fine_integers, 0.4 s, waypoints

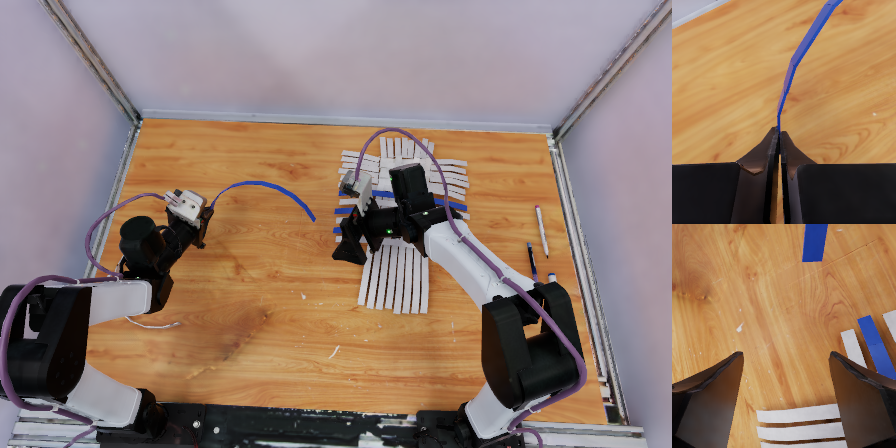R 349 -55 104, 11 84 -52, 86 -34 -37, 69. L 428 246 74, 89 -37 -27, -43 -88 -19, 1. Camera 49 -48 855, 41 1 -91, 2 -100 0
34893,-5523,10353,-19474,-10488,-7210,6890,42772,24581,7394,23041,-7040,18220,114

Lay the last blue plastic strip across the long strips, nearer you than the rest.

35565,-2808,10040,-18923,-10217,-7785,7032,42653,22071,8565,20768,-8790,20132,0
